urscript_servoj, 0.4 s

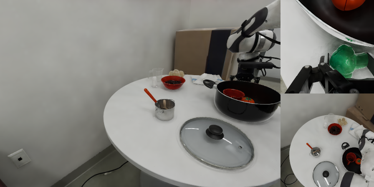R joints -25 64 -16 -62 16 109 2, 577 -385 23, -21 18 -96, 68 73 -1, 61. Camera 161 398 412, 83 -32 -46, -39 -92 -6
servoj([-0.4300, 1.1102, -0.2835, -1.0809, 0.2865, 1.8946, 0.0370])
rq_move(70)

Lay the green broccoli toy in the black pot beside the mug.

servoj([-0.4373, 1.1256, -0.2797, -1.0584, 0.2908, 1.8901, 0.0353])
rq_move(190)
